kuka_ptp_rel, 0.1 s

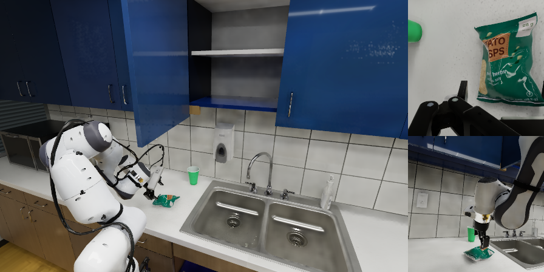R joints -85 -25 110 -141 -28 171 -33, 532 198 103, 53 -22 -82, -85 -6 -53, 87. Camera -361 -432 824, 88 34 -32, 36 -93 0

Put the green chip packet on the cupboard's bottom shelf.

PTP_REL {A1 -2.94, A2 -1.96, A3 2.33, A4 0.13, A5 0.39, A6 2.30, A7 0.15}
GRIP(87.2)
